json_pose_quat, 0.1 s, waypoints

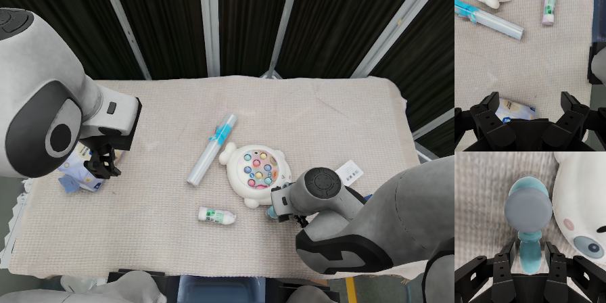R 289 -212 25, 2 -9 -100, 97 25 -1, 41. L 324 251 318, -2 -1 -100, -100 2 2, 85. Camera 136 7 827, 39 2 -92, 8 -100 2
{"right": {"position": [0.289, -0.212, 0.025], "rotation": [0.034, 0.612, 0.789, -0.032], "gripper": 0.041}, "left": {"position": [0.324, 0.251, 0.318], "rotation": [0.010, 0.701, -0.713, -0.005], "gripper": 0.085}}

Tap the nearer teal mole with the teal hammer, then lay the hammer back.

{"right": {"position": [0.289, -0.210, 0.058], "rotation": [0.042, 0.610, 0.791, -0.033], "gripper": 0.071}}
